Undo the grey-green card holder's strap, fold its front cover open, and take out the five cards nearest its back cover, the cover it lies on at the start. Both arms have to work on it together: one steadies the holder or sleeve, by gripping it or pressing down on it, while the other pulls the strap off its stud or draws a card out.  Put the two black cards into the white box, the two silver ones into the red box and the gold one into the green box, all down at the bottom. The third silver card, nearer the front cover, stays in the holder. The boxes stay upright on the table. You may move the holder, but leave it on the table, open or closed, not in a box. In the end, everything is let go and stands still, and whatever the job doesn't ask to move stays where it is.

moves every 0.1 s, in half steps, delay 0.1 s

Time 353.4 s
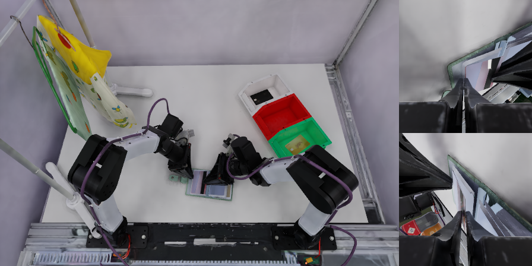C561 R496740330420558511558581492006 L486742335556582488581443488000

R503504497500498500495 L493506504504500505500
R505506496500498500508 L493506504504500505500
R505506496 L493506504504500505500
R505508496 L493506504504500505500
R505508496 L493506504504500505500
R505508496 L493506504504500505500
R505508496 L493506504504500505500
R510508497 L493506504504500505500
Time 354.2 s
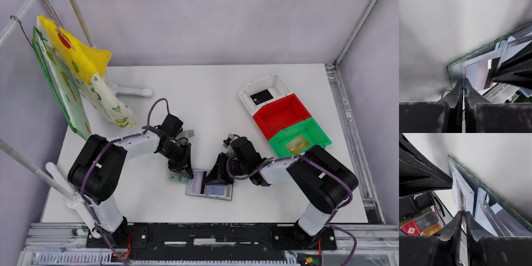C561 R496740330419558511558581492006 L486742335556582488581443488000

R511506496 L493506504504500505500
R513506496 L493506504504500505500
R514506498 L493506504504500505500
R516506497 L493506504504500505500
R517504494 L493506504504500505500
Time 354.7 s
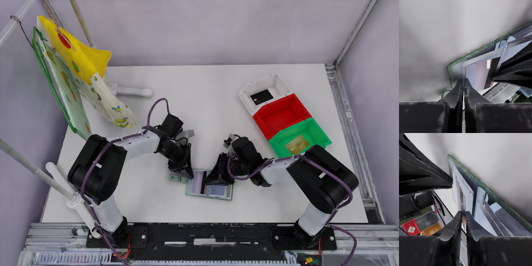C561 R496740330419557511557582493005 L486742335556582488581443488000

R517504494 L493506504504500505500
R517502494 L493506504504500505500
R517502494 L492506502504500505500
R514496498 L492506502504500505500
R508494498500500500496 L492506502504500505500
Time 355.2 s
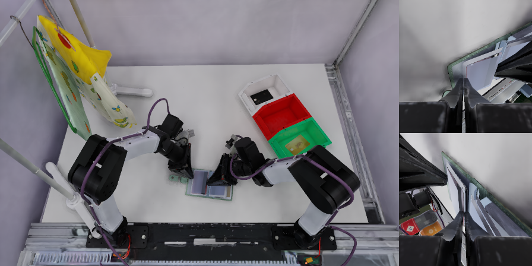C561 R498741329419558511558581493002 L486742335556582488581443488000

R506494498 L492506502504500505500
R504494499 L493506504504500505500
R502494499 L492506502504500505500
R502494499 L492506502504500505500
R502494499500500500508 L492506502504500505500
R500496500 L493506504504500505500
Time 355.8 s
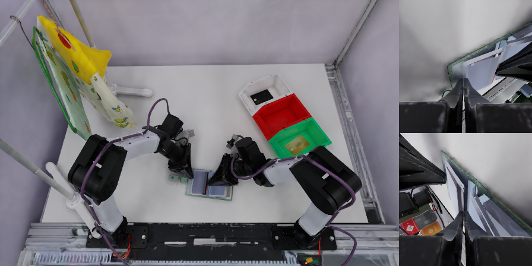C561 R499741329419558511558581492001 L486742335556582488581443488000

R500496500 L493506504504500505500
R498496501 L492506502504500505500
R498496501 L492506502504500505500
R498496501 L492506502504500505500
R498498501 L492506502504500505500
